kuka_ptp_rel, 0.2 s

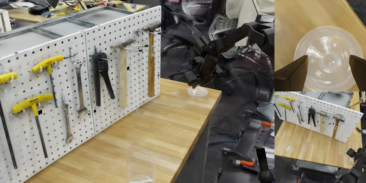R joints -29 139 99 -27 0 0, 474 -261 42, 35 -19 -92, -48 -87 0, 46. Camera 13 972 731, 47 -73 -49, -84 -54 0

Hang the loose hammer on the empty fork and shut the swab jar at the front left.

PTP_REL {A1 0.11, A2 0.59, A3 0.08, A4 0.50, A5 0.04, A6 0.10}
GRIP(45.7)
